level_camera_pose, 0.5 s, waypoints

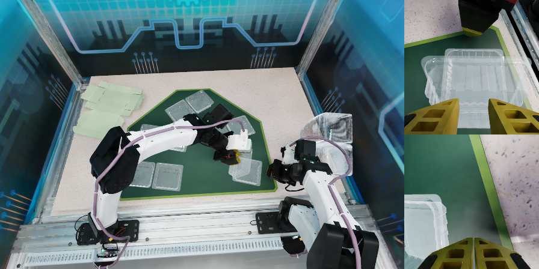R 263 792 327, -30 88 36, 89 40 -22, 0. L 129 709 352, 68 72 -16, -22 -1 -98, 25. Camera 824, 0 85 53, 100 0 0
R566698332470588536589540478000 L532677338568572484478499402025

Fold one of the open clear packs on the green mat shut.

R564700330467588534589541480000 L544683335568571485479500402025
